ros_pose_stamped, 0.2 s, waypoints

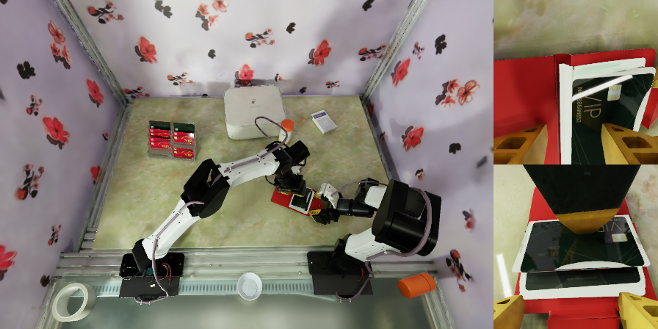R 199 -253 19, 31 74 -59, 90 -43 -6, 65. L 243 -184 24, -17 -41 -89, -34 -83 45, 37. Camera -113 -2 851, 50 -1 -86, -1 -100 0
right_pose: {position: {x: 0.1986, y: -0.2531, z: 0.0191}, orientation: {x: -0.760, y: -0.466, z: -0.367, w: 0.264}}
right_gripper: {position: 0.0652}
left_pose: {position: {x: 0.2426, y: -0.1843, z: 0.0240}, orientation: {x: 0.955, y: -0.189, z: -0.046, w: 0.224}}
left_gripper: {position: 0.0370}

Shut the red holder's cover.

right_pose: {position: {x: 0.2033, y: -0.2564, z: 0.0132}, orientation: {x: -0.754, y: -0.477, z: -0.376, w: 0.249}}
right_gripper: {position: 0.0662}
left_pose: {position: {x: 0.2418, y: -0.1833, z: 0.0212}, orientation: {x: 0.956, y: -0.189, z: -0.049, w: 0.221}}
left_gripper: {position: 0.0359}
